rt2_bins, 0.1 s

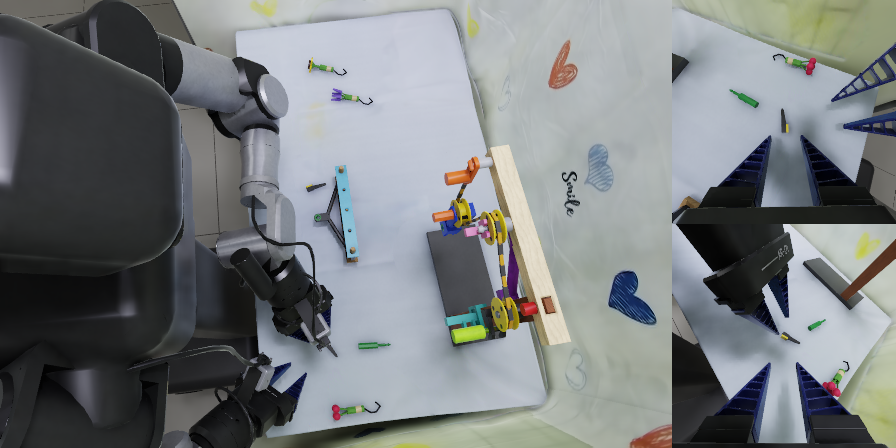R 165 -211 68, 60 47 -65, 77 -58 29, 38. L 217 -144 51, 29 -57 -77, -89 -45 0, 45. Camera 254 -169 970, 3 27 -96, 99 -12 0

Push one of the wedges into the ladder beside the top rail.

0 128 128 128 128 128 128 159 128 128 128 128 128 128 146
